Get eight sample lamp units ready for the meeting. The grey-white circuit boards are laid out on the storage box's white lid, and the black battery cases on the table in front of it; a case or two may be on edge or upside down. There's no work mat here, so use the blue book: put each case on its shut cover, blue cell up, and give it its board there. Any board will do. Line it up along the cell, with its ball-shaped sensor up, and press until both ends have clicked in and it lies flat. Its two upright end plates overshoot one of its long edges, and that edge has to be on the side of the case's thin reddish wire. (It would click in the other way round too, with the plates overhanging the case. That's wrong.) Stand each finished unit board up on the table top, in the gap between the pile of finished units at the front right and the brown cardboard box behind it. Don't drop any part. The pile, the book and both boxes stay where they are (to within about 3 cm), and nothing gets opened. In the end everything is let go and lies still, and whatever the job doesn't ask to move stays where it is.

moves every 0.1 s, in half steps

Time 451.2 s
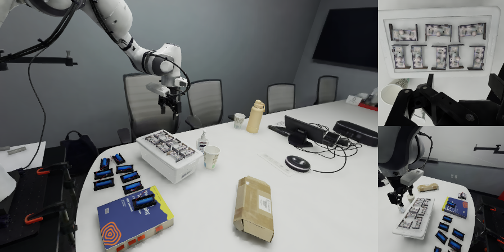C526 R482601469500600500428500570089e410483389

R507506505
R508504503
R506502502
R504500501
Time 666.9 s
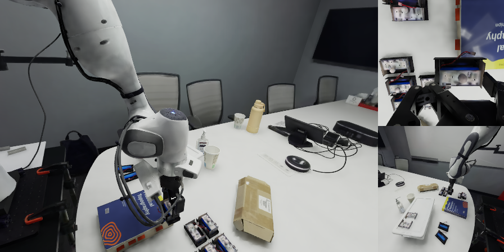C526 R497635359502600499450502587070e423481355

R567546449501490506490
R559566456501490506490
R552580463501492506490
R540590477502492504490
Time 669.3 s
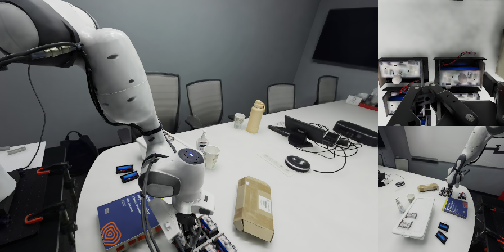C526 R508660351500600499445501583070e437504350

R500504500
hold
hold
R501498503
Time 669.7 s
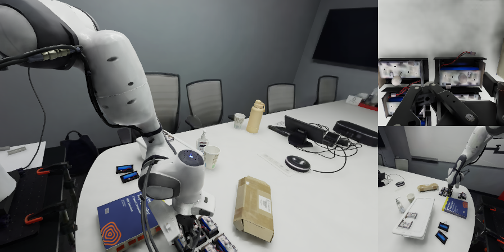C526 R508661351500600500445500583070e437505349

hold
hold
hold
hold
R497498501499502502514
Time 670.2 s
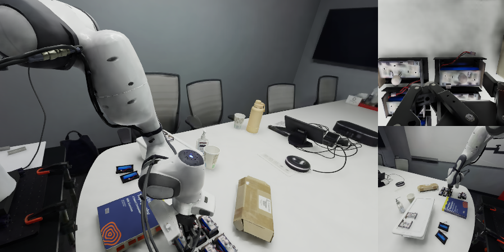C526 R508660351500600500445500584070e437505349

R497498501499500502511
R497498501499500502511
R497498501499500502505
R497474501
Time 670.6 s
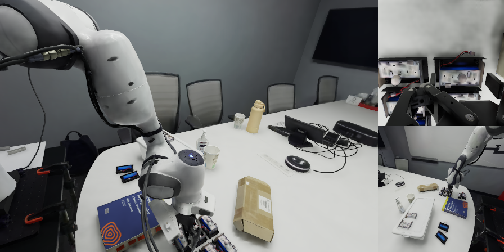C526 R508660351501600500445500584081e437505349

R494450501
R482430512
R464414524501502503500
R441420540501504503500
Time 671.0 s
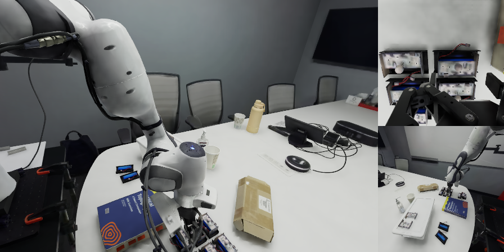C526 R509654353502600500446501584081e435500350

R422432553499506504500
R409450562499506504500
R407464565501506503500
R409474562500508500500
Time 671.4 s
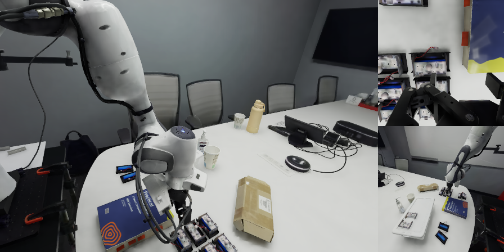C526 R499648364499600500447500585081e431492355

R413480557500508500500
R417484554498510499485
R419484554498510499485
R421482555499510497488
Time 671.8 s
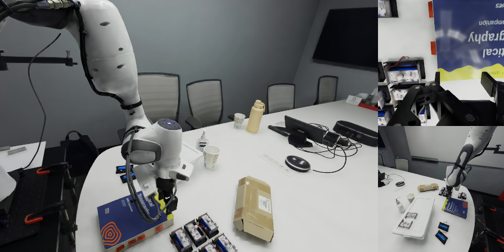C526 R488648374499600499450500587068e428489361

R422482558501510498500
R421480555501510498500
R422480553501510498500
R425480553499510497500
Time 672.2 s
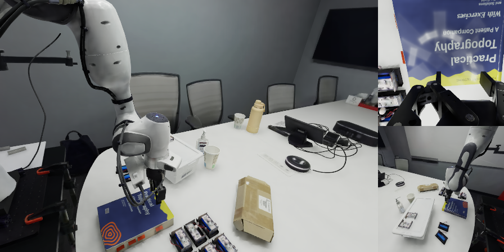C526 R478648384499600500453500588066e424486368

R425482553499510497500
R425482553499510497500
R427482554499510497500
R427482554498510499500
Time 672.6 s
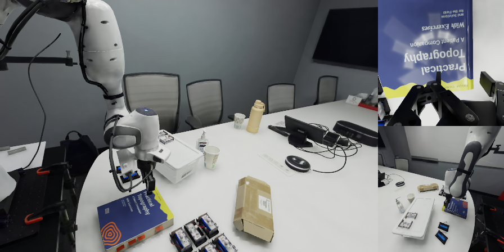C526 R467648395499600500456500590066e420484375

R428482552498510499500
R429482553499510497500
R431482552499510497500
R431482552499510497500
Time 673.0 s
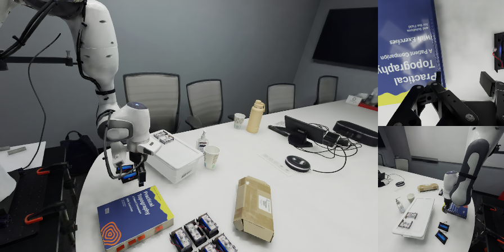C526 R457648405499600499459500591066e415483382

R432482550499510497500
R432482550499510497500
R433484551499510497500
R433484551499510497500
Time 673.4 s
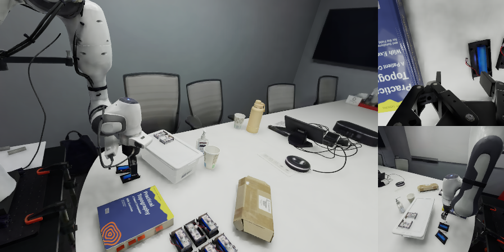C526 R447648415499600499462500592066e409482389

R436484551499510497500
R436484551501510498500
R436484551501510498500
R436486551501510498500
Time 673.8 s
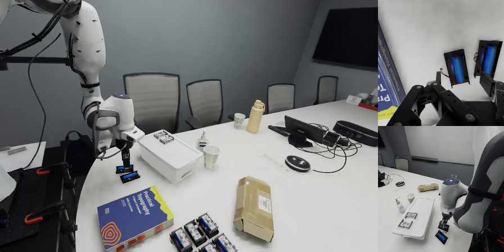C526 R437648425499600499465500594066e403482395

R435486552499510497500
R436490551499510497500
R445494545499508497500
R457498534501508498500
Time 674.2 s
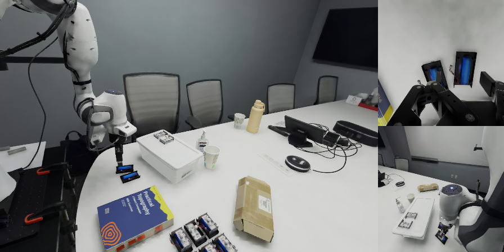C526 R426647434499600499468500595066e396482401

R474508524501506498500
R485516514501506498500
R493522510501506498500
R494526508
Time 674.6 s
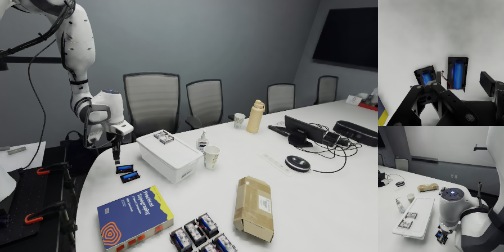C526 R423648437499600499469500595066e394483403

R493528510
R492526512
R495526511
R497526508
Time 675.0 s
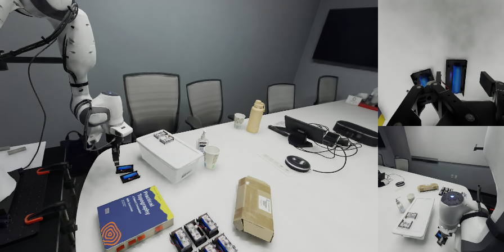C526 R422651438499600499469501595066e394485405

R501524506
R502520504
R502514501
R502510501
